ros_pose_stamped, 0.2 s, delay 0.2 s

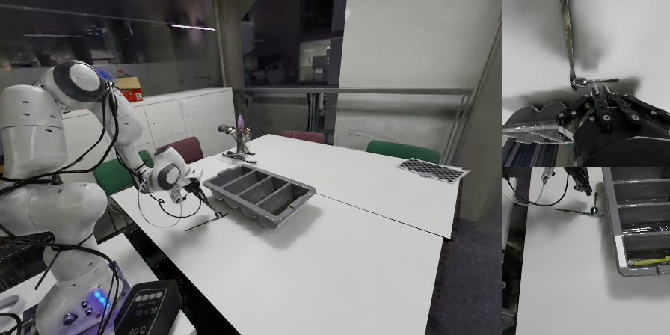R 503 116 67, 41 -8 -91, 22 98 1, 15. Camera 51 -684 650, 63 65 -42, 69 -72 -7
pose: {position: {x: 0.5026, y: 0.1155, z: 0.0671}, orientation: {x: 0.109, y: 0.971, z: -0.019, w: 0.213}}
gripper: {position: 0.0149}

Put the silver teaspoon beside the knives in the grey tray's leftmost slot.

pose: {position: {x: 0.5363, y: 0.1111, z: 0.0461}, orientation: {x: 0.104, y: 0.959, z: -0.036, w: 0.261}}
gripper: {position: 0.0157}
